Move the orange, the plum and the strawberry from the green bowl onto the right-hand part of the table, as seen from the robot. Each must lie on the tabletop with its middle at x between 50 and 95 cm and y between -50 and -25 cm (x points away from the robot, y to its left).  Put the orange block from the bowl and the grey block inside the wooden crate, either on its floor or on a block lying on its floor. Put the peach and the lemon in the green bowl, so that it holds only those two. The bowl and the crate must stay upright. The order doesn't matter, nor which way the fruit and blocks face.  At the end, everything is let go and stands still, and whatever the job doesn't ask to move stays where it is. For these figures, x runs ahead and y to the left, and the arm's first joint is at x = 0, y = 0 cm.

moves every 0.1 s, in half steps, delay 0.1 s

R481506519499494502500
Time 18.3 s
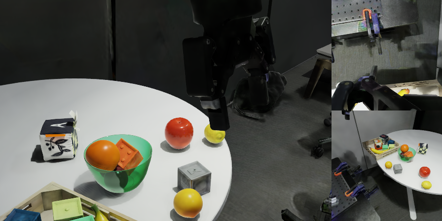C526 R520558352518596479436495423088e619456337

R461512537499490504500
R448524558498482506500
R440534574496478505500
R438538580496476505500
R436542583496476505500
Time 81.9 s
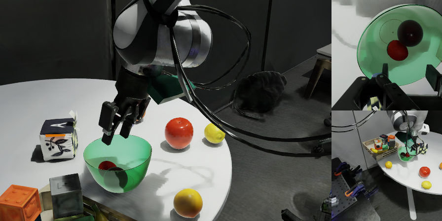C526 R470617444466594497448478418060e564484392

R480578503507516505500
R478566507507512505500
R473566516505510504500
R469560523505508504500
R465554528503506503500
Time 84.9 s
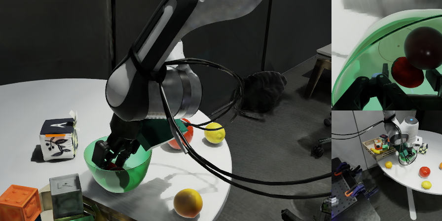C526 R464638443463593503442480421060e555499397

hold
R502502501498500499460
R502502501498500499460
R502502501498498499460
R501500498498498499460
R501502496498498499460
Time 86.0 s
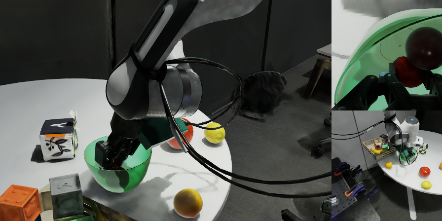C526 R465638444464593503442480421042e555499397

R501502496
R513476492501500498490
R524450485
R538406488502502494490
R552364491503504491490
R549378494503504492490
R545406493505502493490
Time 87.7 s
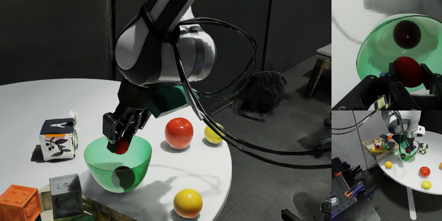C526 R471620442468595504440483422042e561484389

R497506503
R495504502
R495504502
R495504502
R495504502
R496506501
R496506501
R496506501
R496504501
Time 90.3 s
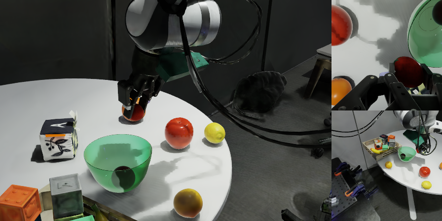C526 R480611464474596509435490424042e564482391

R524524564498498493490
R525524568498498493490
R525524573498496493490
R527524584498496493490
R523520568498496495490
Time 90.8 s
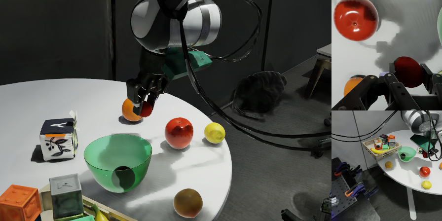C526 R484615477477597511433492426042e563488396

R524524570498498495490
R525530573498498493490
R526536581498496493490
R520528562498496495490
R518540562498496495490
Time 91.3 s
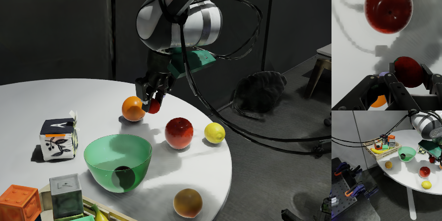C526 R489620491480597512432495427042e563496402

R518550557498498493490
R518554557499498491490
R516550550498498493490
R510548538498498493490
R505542527498498495490
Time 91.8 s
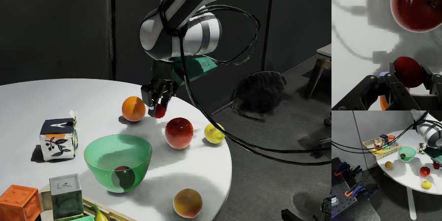C526 R492629500483598512431497427042e562506407

R504536518
R504530514
R506522513
R507516509
R509514503
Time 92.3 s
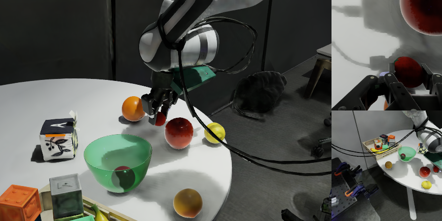C526 R493636502484598512431498427042e560513409

R511514500
R511514498
R511512500
R510506501
R508502503
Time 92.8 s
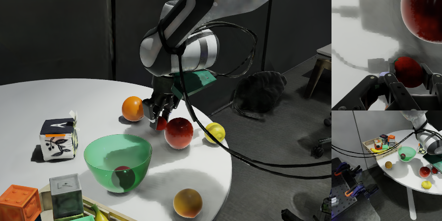C526 R493639501485598511431498427042e560514410

R507498505
R507496505
R507496505
R507496505
R505498504
R502498501
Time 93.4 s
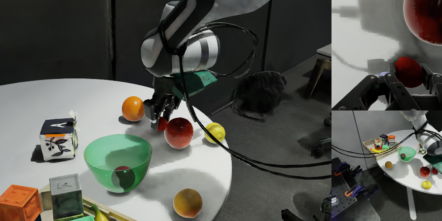C526 R494639501485598511431498427042e560514410

R500498500
hold
hold
hold
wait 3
R499498497501500498524
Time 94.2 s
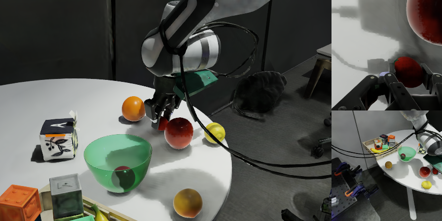C526 R494639502485598511432498427042e561514410

R499498497501500498524
R499498497501500498524
R501498498501500498517
R501498498501502498507
hold
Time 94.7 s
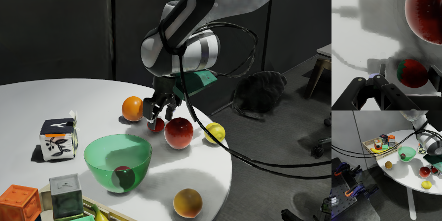C526 R494639502485598511432498426066e560514410

hold
hold
hold
hold
hold
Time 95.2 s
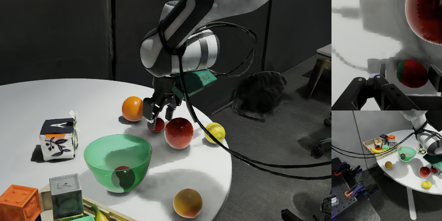C526 R494639502486598512432499427066e560514409

hold
R502480494494508498500
R503460491488514498500
R501436473482526496500
R496416458478534496500
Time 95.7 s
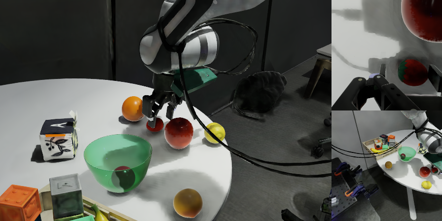C526 R494636501487599510428498430066e560512409

R488416432474538495500
R484422407472540494500
R480442395474536495500
R479460391476534496500
R484474397478530496500
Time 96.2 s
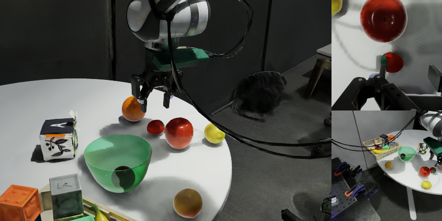C526 R490622490491600499414492450066e559503403

R483482398480528497500
R482484400480528497500
R481486404480528497500
R479484403480528497500
R478482401480528497500
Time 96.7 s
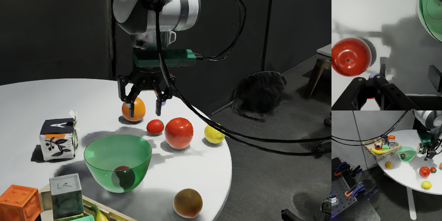C526 R484618473492599489406489468066e557497397

R477482403480528497500
R475484402480526497500
R474484400482524498500
R474486401484522498500
R482490426487516500500
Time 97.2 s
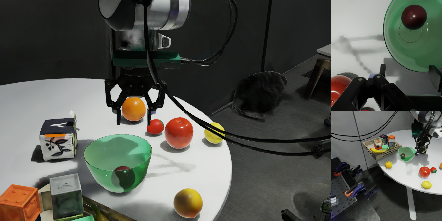C526 R479616457492598480402489486066e555493393

R484494431485518499500
R487498436485518499500
R488500438485518499500
R487500442485516499500
R488498449487514502500
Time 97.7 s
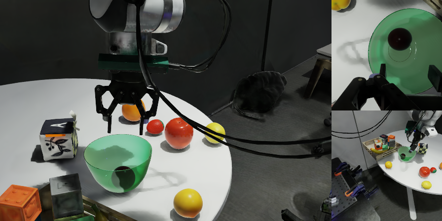C526 R475615446492596475400491497066e554491389

R492496463489510502500
R494500470489510500500
R492504474489512500500
R490508475487514500500
R488512474487514502500
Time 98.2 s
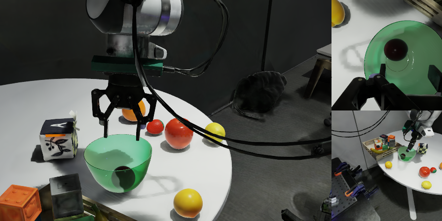C526 R474616442491595471400492505066e554491389

R485516478487514502500
R484520479489512502500
R486518485491508501500
R489516490493504502500
R488512492493502502500
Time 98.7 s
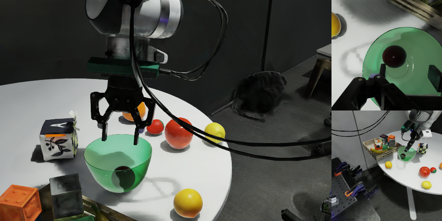C526 R473617440489594468401493512066e554491389

R487510493495502502500
R487510493495502502500
R487510493495502502500
R489508496495502502500
R491506501
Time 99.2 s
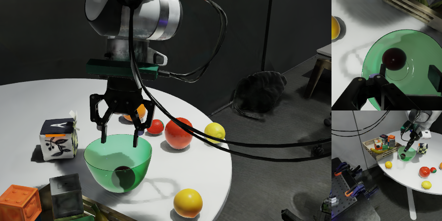C526 R472618438489594467401493513066e553492389

R494502504
R496500505
hold
hold
hold
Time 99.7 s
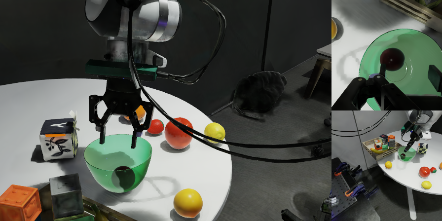C526 R472618439488593466401492514066e553493390

hold
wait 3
R499516502503486497500
R495530502505474493500
R497544501508462488500
R497554501511456487500
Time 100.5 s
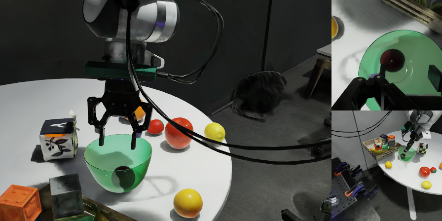C526 R471620438491593465401494509066e552495391

R500558500512452485500
R502556501514450486500
R505554504514450486500
R506550506514452486500
R507536511510462489500
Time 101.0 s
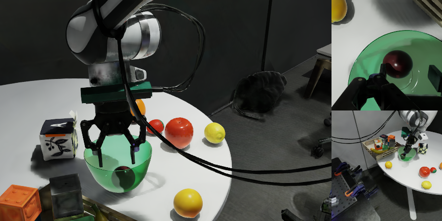C526 R471630435507595469402502482066e547503391

R506530513509472493500
R508526513506480494500
R508522513506484496500
R511520512506486496500
R510518508506488496500
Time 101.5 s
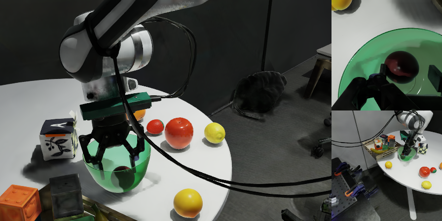C526 R472636435514595472404505471066e544508390

R511516506507490498500
R511516504507492498500
R511512504507492498500
R510510508507492498500
R510506508509492499500
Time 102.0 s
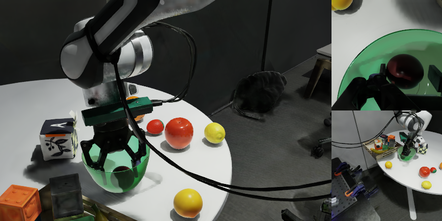C526 R473638434515595472405506470066e543509390

R507504509508492501500
R507504509508492501500
R507504509508492501500
R509502505506494500500
R508500503504496499500
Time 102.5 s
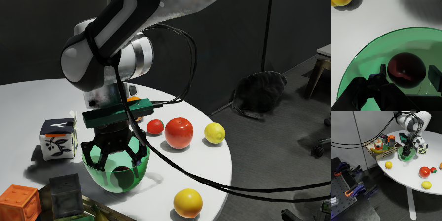C526 R473639435516595474405507468066e543510390

R506496500
R504492499
R503490499
R503490499
R503494499
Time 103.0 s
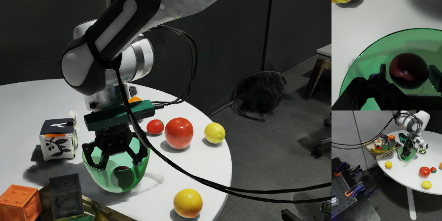C526 R474639435516596476406508467066e543509389

R501496498
hold
hold
hold
hold
R500502500498500499460
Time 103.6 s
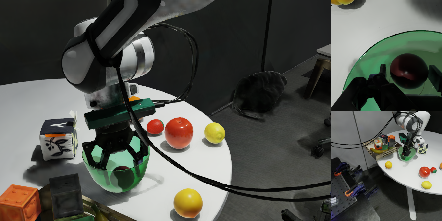C526 R474638435516596476406508467066e543508389

R500502500498500499460
R500502500498500499460
R500502500498500499460
R500502500498500499460
R500502500498500499460
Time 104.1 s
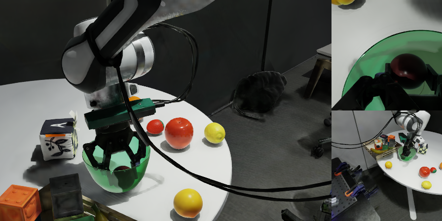C526 R474638435516596476406508467053e543508389

hold
hold
hold
R496502501
R497478503503498503490
R499452504507498505490
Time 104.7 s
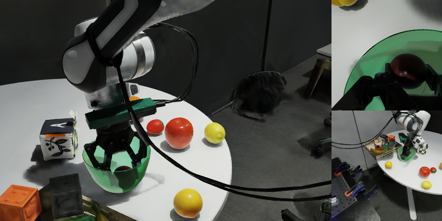C526 R475638435517595475406508467053e543507389

R497410520512496508490
R499374534519496511490
R506394525516496510490
R513430511511498506490
R518470498508498503490
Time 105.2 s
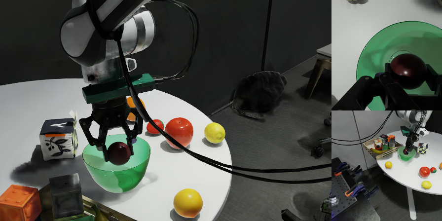C526 R472624440513597481406505465053e546500387

R517496495
R514504496
R509502499
R507496498
R505492498
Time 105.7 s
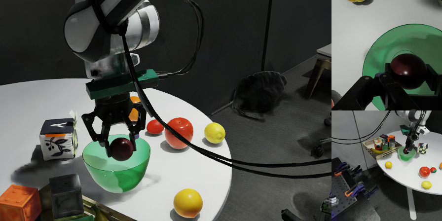C526 R474623440512598483407506465053e547497386

R503490499
R503494499
R500498500
hold
R499504502
